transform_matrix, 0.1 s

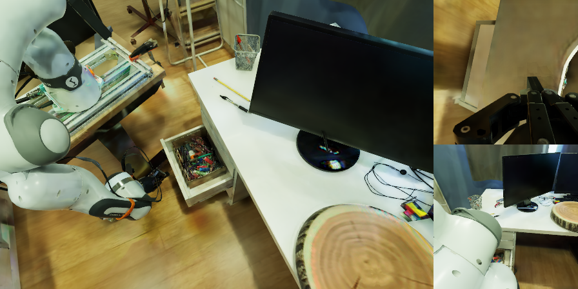R 41 -271 -299, 80 0 -60, 60 0 80, 0. Camera -67 -695 733, 33 31 -89, 67 -74 -1
matrix: 0.003 0.596 0.803 0.041 1.000 -0.005 0.000 -0.271 0.004 0.803 -0.596 -0.299; gripper: 0.000

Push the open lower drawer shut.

matrix: 0.002 0.599 0.801 0.058 1.000 -0.004 0.001 -0.278 0.004 0.801 -0.599 -0.299
